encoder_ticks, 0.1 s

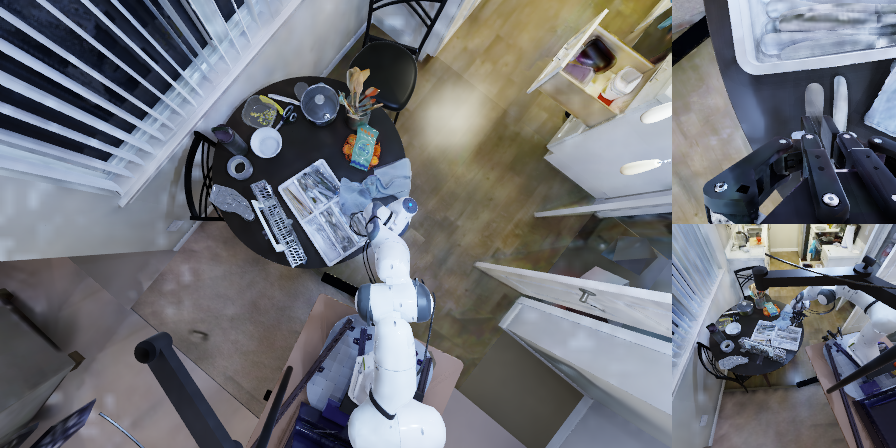R joints 28 83 -11 -72 40 141 29, 566 212 65, -19 15 -97, 61 80 0, 13. Camera 390 368 1441, 5 2 -100, 44 -90 0
2365,2988,1922,1227,2507,3655,2378,13

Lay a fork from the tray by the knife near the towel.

2359,3092,1918,1358,2506,3637,2431,0
